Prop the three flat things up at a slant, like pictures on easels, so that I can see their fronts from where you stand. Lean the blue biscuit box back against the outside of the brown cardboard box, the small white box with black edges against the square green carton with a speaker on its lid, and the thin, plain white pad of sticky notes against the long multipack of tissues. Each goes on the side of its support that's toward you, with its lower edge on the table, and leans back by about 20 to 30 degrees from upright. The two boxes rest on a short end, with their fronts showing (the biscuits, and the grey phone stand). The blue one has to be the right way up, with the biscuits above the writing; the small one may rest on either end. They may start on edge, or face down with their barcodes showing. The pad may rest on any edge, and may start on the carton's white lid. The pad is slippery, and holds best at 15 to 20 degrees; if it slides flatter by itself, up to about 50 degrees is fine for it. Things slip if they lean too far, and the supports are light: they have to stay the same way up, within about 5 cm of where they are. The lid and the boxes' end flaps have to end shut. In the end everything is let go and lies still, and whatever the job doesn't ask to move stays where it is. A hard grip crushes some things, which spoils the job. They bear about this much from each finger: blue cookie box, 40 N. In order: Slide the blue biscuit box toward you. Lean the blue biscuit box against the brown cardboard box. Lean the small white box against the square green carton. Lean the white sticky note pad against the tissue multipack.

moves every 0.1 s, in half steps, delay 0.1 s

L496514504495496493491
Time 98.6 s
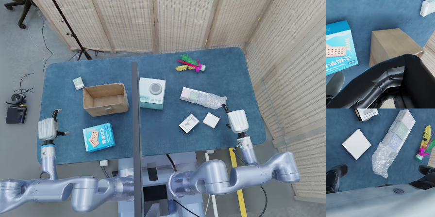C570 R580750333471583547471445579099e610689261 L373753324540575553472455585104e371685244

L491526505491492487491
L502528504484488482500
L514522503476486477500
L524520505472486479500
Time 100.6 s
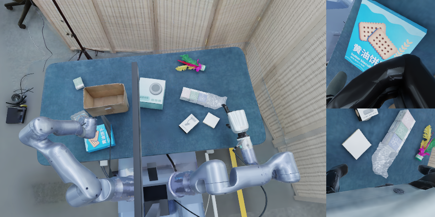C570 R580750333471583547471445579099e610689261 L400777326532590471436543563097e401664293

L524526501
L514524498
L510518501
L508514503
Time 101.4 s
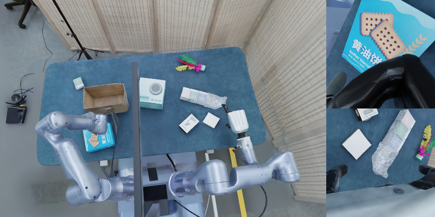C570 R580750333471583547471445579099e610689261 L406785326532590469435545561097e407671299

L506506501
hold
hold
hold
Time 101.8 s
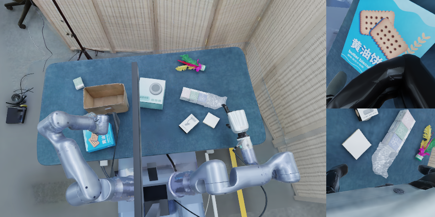C570 R580750333471583547471445579099e610689261 L406786326532590469435544561097e407673300

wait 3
L500530500
L498560500
L500560486
L502546480
L510524463
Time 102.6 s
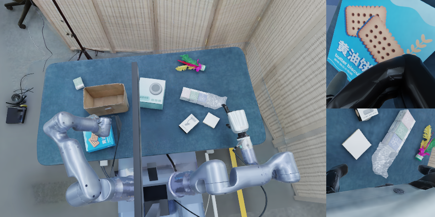C570 R580750333471583547471445579099e610689261 L407796325533590470435544562097e408681302

L514508447
L517502435
L517502433
L511502457
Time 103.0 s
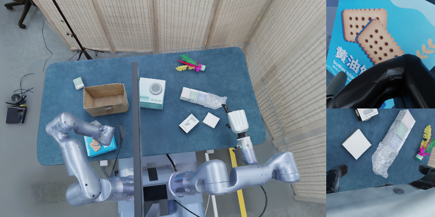C570 R580750333471583547471445579099e610689261 L410797316533590471434544562097e408684302

L508502465
L510502463
L510502459
L507502469
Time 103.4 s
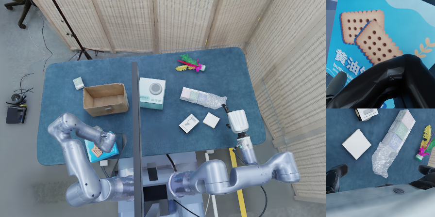C570 R580750333471583547471445579099e610689261 L413797308532590471435544562097e409686303

L505502472
L505502474
L505502476
L504502480
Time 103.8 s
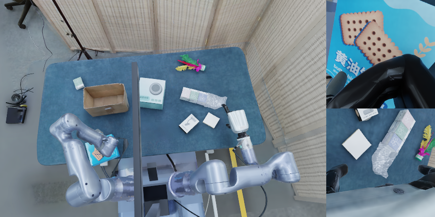C570 R580750333471583547471445579099e610689261 L414797304532590471435543562097e409688303

L504502478
L506502479
L504502480
L501502488
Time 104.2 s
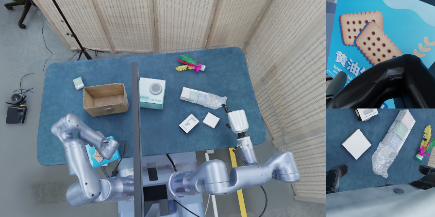C570 R580750333471583547471445579099e610689261 L415797302532590471435543562097e410689303

L501502492
L501502494
L501502494
L501502494
L501502492
L501502494
L501500494
L500500496
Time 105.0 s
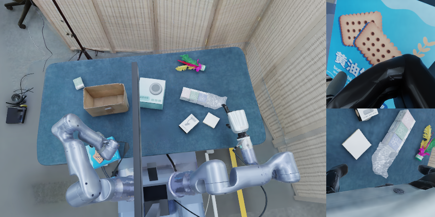C570 R580750333471583547471445579099e610689261 L415797300532590470435544562097e410690303

hold
hold
hold
L497478508
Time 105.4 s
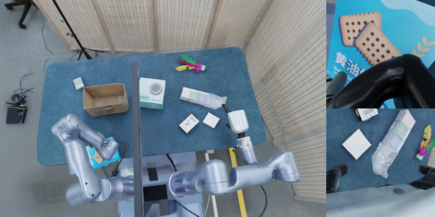C570 R580750333471583547471445579099e610689261 L415797300532590470435544562097e409688303

L495456513
L496456518505492489500
L499466512507484477500
L495474506507480473500
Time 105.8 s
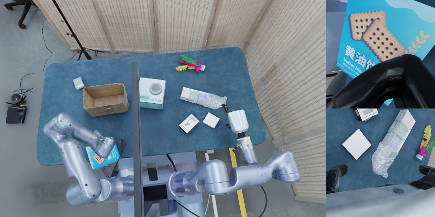C570 R580750333471583547471445579099e610689261 L414790301541587472435550558097e403680299

L495476506507478471500
L496478502505476470495
L496478500505476470495
L498476496505476470500
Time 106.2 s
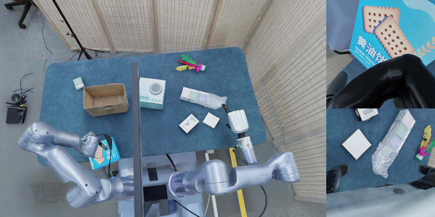C570 R580750333471583547471445579099e610689261 L414785301563576484438561549093e391669286

L499476492505474472500
L495476491505474474500
L493476489503474474500
L487474487503472474494
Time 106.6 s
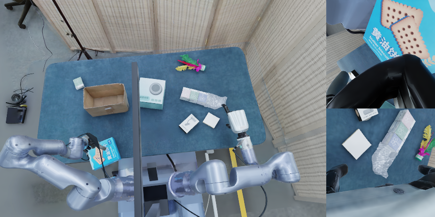C570 R580750333471583547471445579099e610689261 L414781297579561499444573539093e384661273

L481474486503470476494
L472474481502470478495
L466474478502470478500
L454474477500470478500
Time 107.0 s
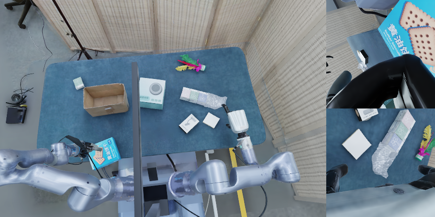C570 R580750333471583547471445579099e610689261 L410776293587546517451582529085e383654263

L450472476500468478500
L442470478502466480500
L441472473500470480500
L462482484499484488500
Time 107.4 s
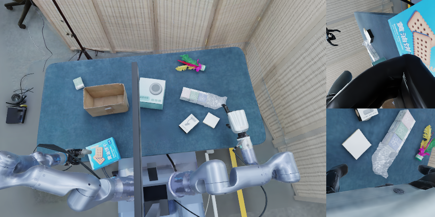C570 R580750333471583547471445579099e610689261 L401771288587533536458589519085e386649262

L471490475499486488500
L459490469500474482500
L453506453498470484500
L469516452498472482500
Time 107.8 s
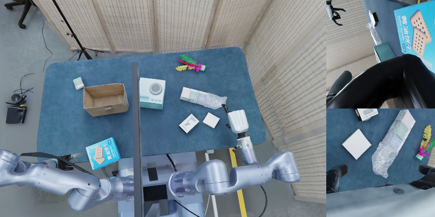C570 R580750333471583547471445579099e610689261 L391769281582523553467594511085e384654262

L483534452498468482500
L491548449498468482500
L499532468499480488500
L507534475501484492500
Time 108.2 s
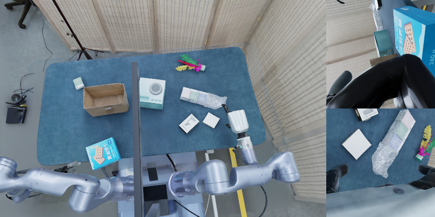C570 R580750333471583547471445579099e610689261 L390776272572514568477597504085e377665258

L511548471501480492500
L514558459497478490500
L514558463499476490500
L520558468499476488500
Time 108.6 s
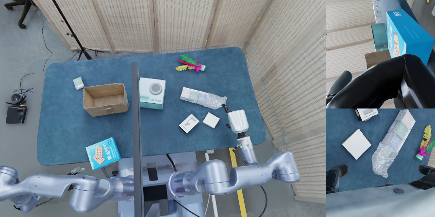C570 R580750333471583547471445579099e610689261 L393786266562509578484599502085e373676251

L519554470499478488500
L516546480501480490500
L511538487501480490500
L509532491501482492500
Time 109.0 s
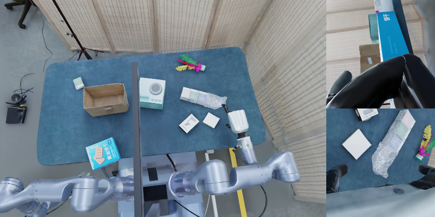C570 R580750333471583547471445579099e610689261 L396795262550505586491600500085e371686244

L509526491501488494500
L505516494500492496500
L504512502500492498500
L504512504500490496500
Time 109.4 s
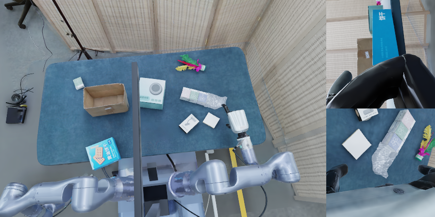C570 R580750333471583547471445579099e610689261 L398800261541502591495600500085e372693240

L506514503500490496500
L504514502500492496500
L504514504500492496500
L504514504500492496500
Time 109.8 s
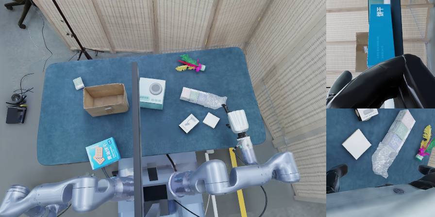C570 R580750333471583547471445579099e610689261 L399802261535500594499600500085e372696239

L502508502
hold
hold
hold
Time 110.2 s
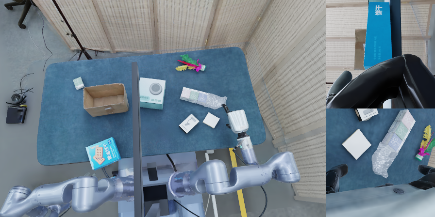C570 R580750333471583547471445579099e610689261 L399803262532499595501600500085e372697238

L506502515
L513502526500498502500
L513500526
L508500519
L504502517
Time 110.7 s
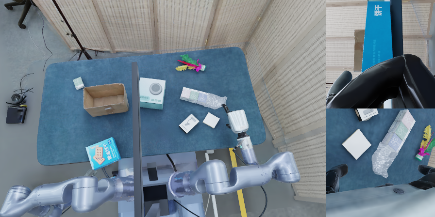C570 R580750333471583547471445579099e610689261 L402803266531500595500600500085e372697239

L504500519
L503500512
L503500512
L503502512
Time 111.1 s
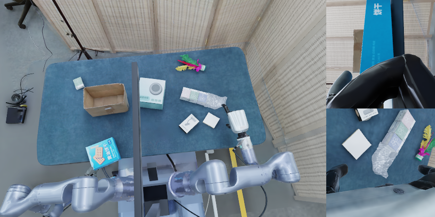C570 R580750333471583547471445579099e610689261 L403803269531500595500600500085e372696240

L504500515
L503500510
L500500504498500500460
L500500500498500500460
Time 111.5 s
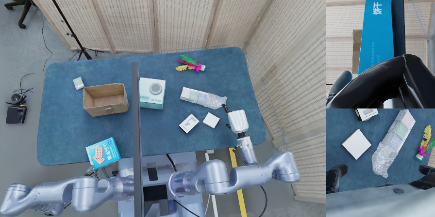C570 R580750333471583547471445579099e610689261 L403803271531500595500600500056e372696240

L500500500500502500460
L498502500500500500460
L500502500500500500460
L500502500500500500460
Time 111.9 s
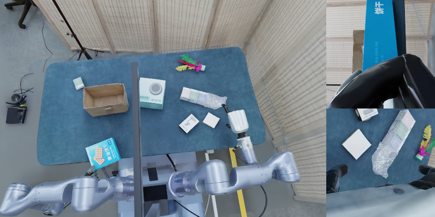C570 R580750333471583547471445579099e610689261 L404803271532500595500600500047e372695241

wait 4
L498484504506510505490
L499466508511520509490
L500458518517526512490
L501460526521528514490
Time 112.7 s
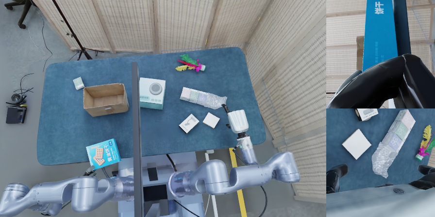C570 R580750333471583547471445579099e610689261 L403799272543496590495600507047e371692241

L501464532521528514490
L502464536521526514490
L503464545523528515490
L503464551521528514490
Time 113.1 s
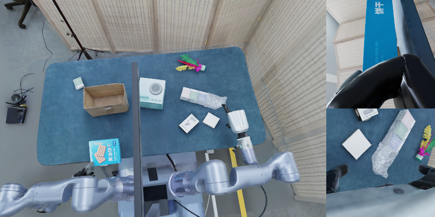C570 R580750333471583547471445579099e610689261 L404792278561491579486597522047e371688241

L502466555520528516490
L502466557520526518490
L504466555520526518490
L502466557522526518490
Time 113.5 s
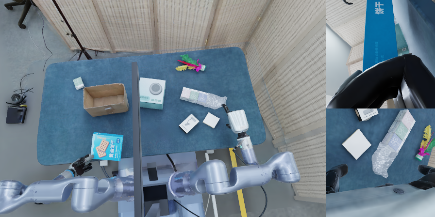C570 R580750333471583547471445579099e610689261 L404786289577490563480590539047e371683244

L502468555522526518490
L504468555520524518490
L504468555520524520490
L504466555522524520490
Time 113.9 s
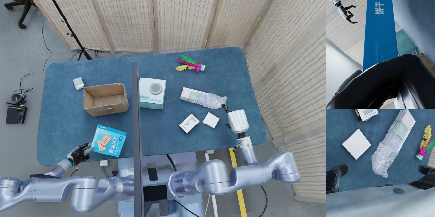C570 R580750333471583547471445579099e610689261 L404781298587494548476581554047e371680245

L502466555520522520490
L502468553520520520490
L505468551522520522490
L505470549522520522490
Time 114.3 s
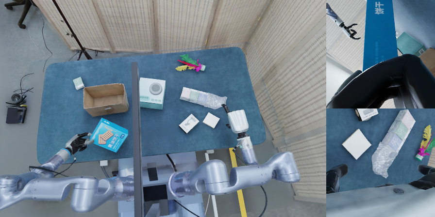C570 R580750333471583547471445579099e610689261 L404775310595505530474566571047e372677246

L503472545520518522490
L504474539520518522490
L504476535520518522490
L504478533519516524490
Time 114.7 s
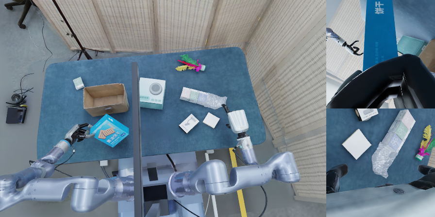C570 R580750333471583547471445579099e610689261 L405771318596519518475550583047e372677245

L505480531519514524490
L507482527520514522490
L508486523519514524490
L508486521521512524490
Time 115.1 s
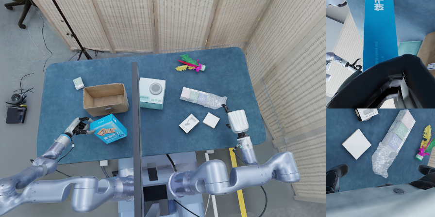C570 R580750333471583547471445579099e610689261 L406769323592538509477532592047e372678242

L505488513513504509490
L503492510511504511490
L503496512517512526490
L506494517519510524490
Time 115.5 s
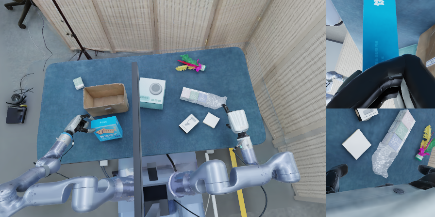C570 R580750333471583547471445579099e610689261 L406768325586551507480519596047e372682238

L506494515521508524490
L505502511519506524490
L503508506518506524490
L504504502511504513490
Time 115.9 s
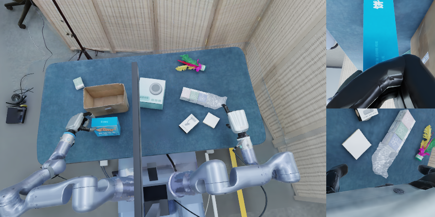C570 R580750333471583547471445579099e610689261 L406769327574567511484501599046e372687236

L504502498
L502502498
L502500498
hold
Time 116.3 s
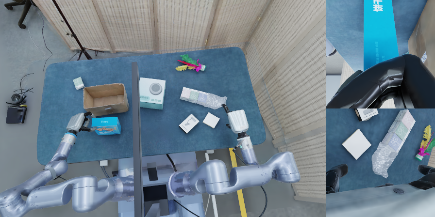C570 R580750333471583547471445579099e610689261 L407769327573567511485500599045e372689234

hold
L502504498507494495490
L500506498511488489490
L498508500511488491490
L498506502509492495490
L498506502506494497490
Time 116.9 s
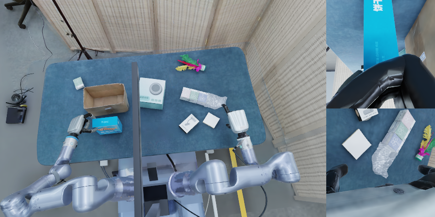C570 R580750333471583547471445579099e610689261 L407771327576562521478495597045e373695231

L498506502
L498504502
L496504500
L496504500
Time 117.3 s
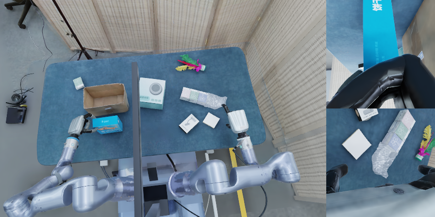C570 R580750333471583547471445579099e610689261 L407771327576560523476493597045e374698230

L496504500
L496504500
L496504500
L496504500
L496504500
L496504500
L496504500
L496504500
L496504500
L496504500
L496504500500500500522
L496504500500500500522
L496504500500500502517
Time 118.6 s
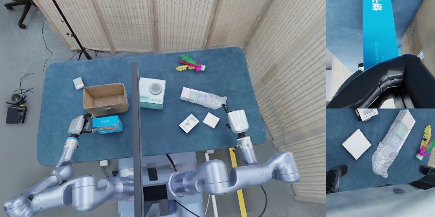C570 R580750333471583547471445579099e610689261 L407771327576560523476493597052e374698230

L500500500500500500506
hold
hold
hold
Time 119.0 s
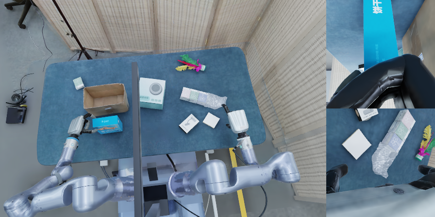C570 R580750333471583547471445579099e610689261 L407772327576561523476493597054e374700229

L496498502510488501500
L492496503520474504500
L491490511522466500500
L488482521524466499500
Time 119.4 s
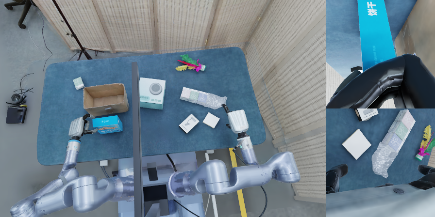C570 R580750333471583547471445579099e610689261 L405771328570560539464482591054e378708225

L485480529522472498500
L485484531518478500500
L490490521510486501500
L494494519506492501500
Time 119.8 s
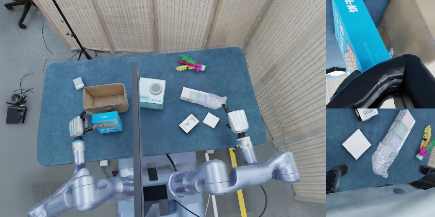C570 R580750333471583547471445579099e610689261 L403768333562554557450471582054e384719223

L493494523504494500500
L494494521504494500500
L495496513
L495500511
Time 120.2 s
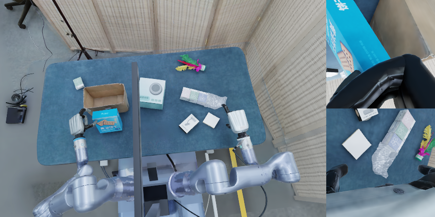C570 R580750333471583547471445579099e610689261 L403767337560553560448470580054e386723225

L495500513
L497500514
L498498514
L499500512
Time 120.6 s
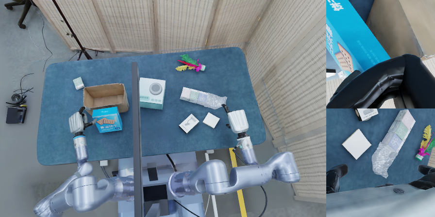C570 R580750333471583547471445579099e610689261 L402767340560553560447469579054e386723226

L497500508
hold
hold
hold
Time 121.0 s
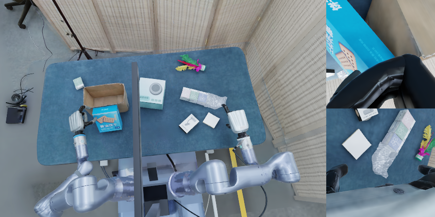C570 R580750333471583547471445579099e610689261 L402767341560553560447469579055e386723227

hold
R481518504488490497500 L497482488
R463536506476482495500 L496464477
R453546507476482495500 L489462475
R453550509480484496500 L485470474
R453552509482484496500 L483472474
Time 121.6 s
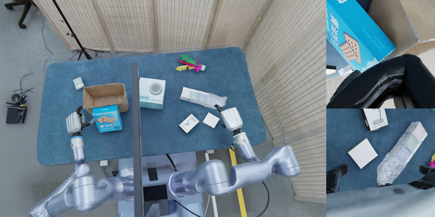C570 R571759334469590530460459582099e608687268 L400760336560553560447469579055e384718222

R457554511482486496500 L479472474
R460558514480486496500 L475472473
R462558514480486496500 L473472471
R460558514481486494500 L471472471
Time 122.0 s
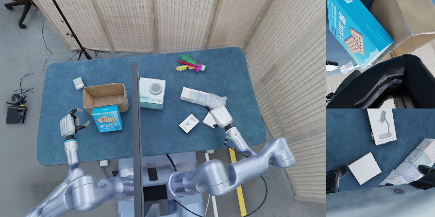C570 R563769337469594517451469582099e607688274 L396755331560552560447469579055e383711217

R459558512481484494500 L467474470
R457556511480484496500 L465474470
R455552507480486496500 L480486482
R453546503482486496500 L495496493
